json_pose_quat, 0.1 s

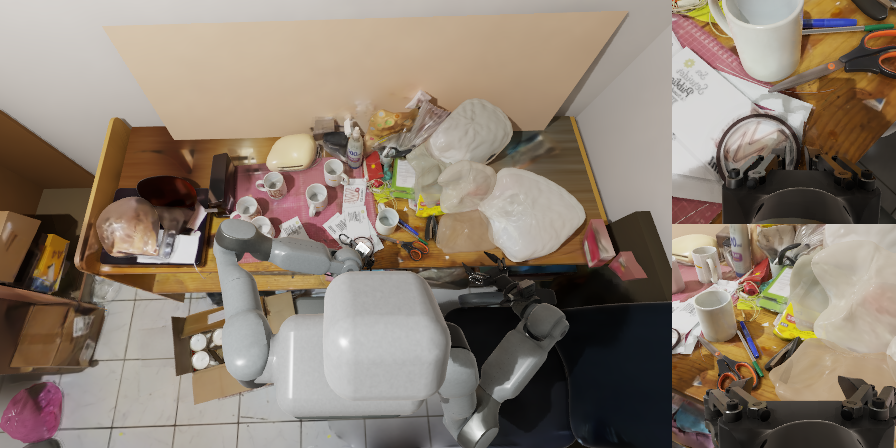R 300 -448 176, 74 32 -59, 41 -91 2, 89. L 366 -105 22, 37 -35 -86, -69 -73 0, 22. Camera 14 16 1320, 35 1 -94, -2 -100 -2
{"right": {"position": [0.300, -0.448, 0.176], "rotation": [0.089, -0.870, -0.191, -0.447], "gripper": 0.089}, "left": {"position": [0.366, -0.105, 0.022], "rotation": [0.099, 0.896, -0.357, 0.246], "gripper": 0.022}}

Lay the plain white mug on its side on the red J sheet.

{"left": {"position": [0.365, -0.106, 0.022], "rotation": [0.100, 0.896, -0.357, 0.246], "gripper": 0.024}}
